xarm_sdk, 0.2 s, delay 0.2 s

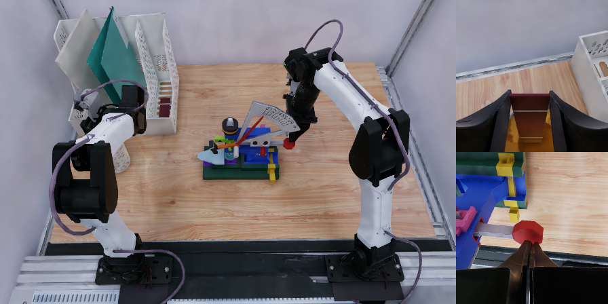R 336 -133 146, -1 14 -99, -2 -99 -14, 0. L 345 452 156, 16 95 -27, 98 -19 -6, 35. Camera -200 51 920, 53 0 -85, -1 -100 -1
right.set_servo_cartesian([336.5, -132.9, 146.3, -172.1, 0.8, -1.1])
right.set_gripper_position(0)
left.set_servo_cartesian([345.0, 451.9, 155.9, -168.4, -74.2, 68.1])
left.set_gripper_position(358)

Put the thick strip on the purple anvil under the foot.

left.set_servo_cartesian([341.0, 452.2, 219.0, -170.7, -74.3, 70.3])
left.set_gripper_position(0)
